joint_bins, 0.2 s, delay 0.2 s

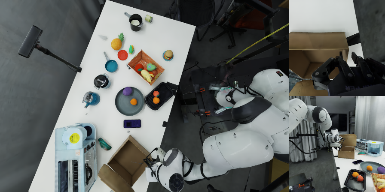R joints 14 46 15 -91 -17 159 0, 702 366 113, 33 22 -92, -61 79 -3, 35. Camera 668 -52 886, -2 -10 -99, -98 18 0

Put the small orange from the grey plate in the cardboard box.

126 123 130 127 129 124 127 99
